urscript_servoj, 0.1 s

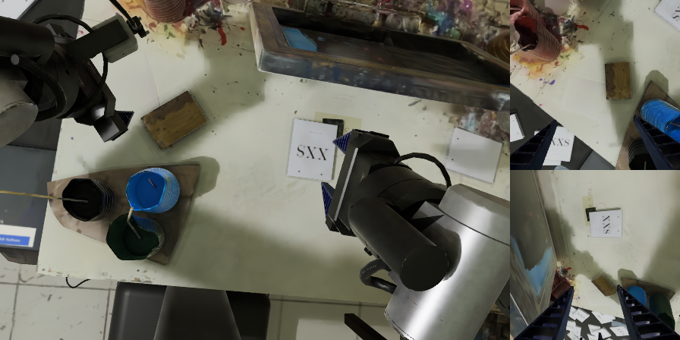R joints -66 -62 39 -133 -73 98 82, 349 -143 285, 32 2 -95, -95 5 -32, 59. L joints -38 45 -15 -106 59 92 100, 428 183 186, 27 -31 -91, -76 -65 0, 101. Camera 292 41 873, 6 -13 -99, 14 -98 14
servoj([-1.1552, -1.0891, 0.6783, -2.3284, -1.2732, 1.7153, 1.4230]) # right
rq_move(110) # right
servoj([-0.6562, 0.7921, -0.2587, -1.8535, 1.0269, 1.6130, 1.7534]) # left
rq_move(6) # left

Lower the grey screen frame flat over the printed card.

servoj([-1.2167, -1.1433, 0.6291, -2.2129, -1.3192, 1.7037, 1.2742]) # right
rq_move(115) # right
rq_move(3) # left
